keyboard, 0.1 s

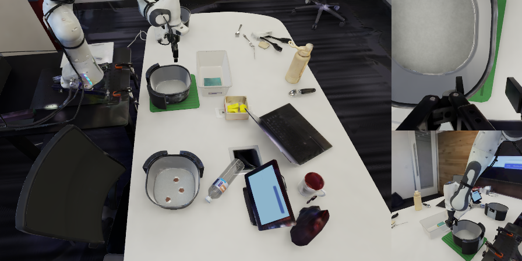R -124 945 1140, -1 99 -13, -18 12 98, 51. Camera 1120, 0 83 55, 100 0 0

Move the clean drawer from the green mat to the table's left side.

> a8 f1 w2 x5
